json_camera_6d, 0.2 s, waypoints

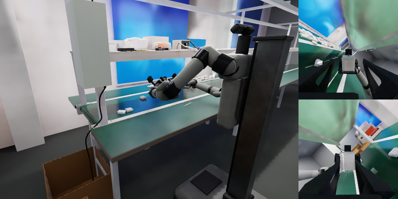R 155 -152 1324, -89 -19 -42, -45 53 72, 39. L 113 -155 1299, 43 -57 70, 45 -54 -71, 79. Camera 442, 0 -95 -31
{"right": {"position": [0.155, -0.152, 1.324], "rotation": [-0.079, -0.829, 0.554, -0.452, 0.525, 0.721], "gripper": 0.039}, "left": {"position": [0.113, -0.155, 1.299], "rotation": [-0.782, -0.622, -0.025, 0.451, -0.538, -0.712], "gripper": 0.079}}

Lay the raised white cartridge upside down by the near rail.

{"right": {"position": [0.155, -0.152, 1.324], "rotation": [-0.077, -0.828, 0.555, -0.453, 0.525, 0.721], "gripper": 0.024}, "left": {"position": [0.125, -0.165, 1.313], "rotation": [-0.776, -0.630, -0.021, 0.452, -0.533, -0.716], "gripper": 0.067}}
